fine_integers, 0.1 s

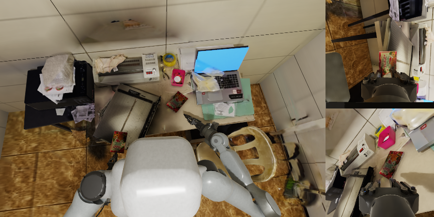R 374 -220 110, 69 50 -52, -2 -71 -70, 29. L 142 262 78, 81 -13 -57, 56 -8 82, 29. Camera 55 -42 1232, 32 -2 -95, -6 -100 0
37416,-21958,10965,-22277,3887,-8835,2917,14206,26202,7780,17371,14933,7742,2860

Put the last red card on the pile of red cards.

37428,-21966,10973,-22279,3880,-8835,2988,13337,26335,7273,17418,14989,7737,2980
